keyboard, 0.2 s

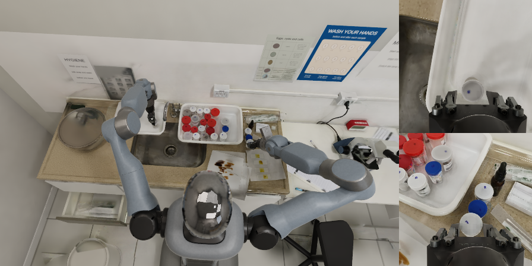R 314 1203 591, -18 87 46, 93 0 37, 41. L -257 1199 735, 3 100 -1, -13 1 99, 55. Camera 1268, 1 88 48, 100 -1 0

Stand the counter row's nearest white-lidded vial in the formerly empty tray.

R> a1 r41 x19 L> r35 s12 q9 l7
